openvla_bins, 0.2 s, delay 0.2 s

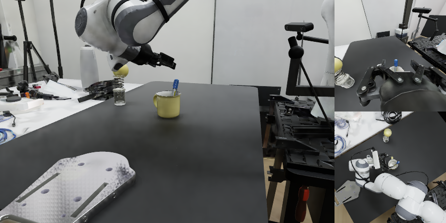R -7 -165 853, 61 15 78, 76 19 -63, 88. Camera 283, 0 -96 -29

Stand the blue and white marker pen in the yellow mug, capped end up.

128 128 128 128 128 128 254
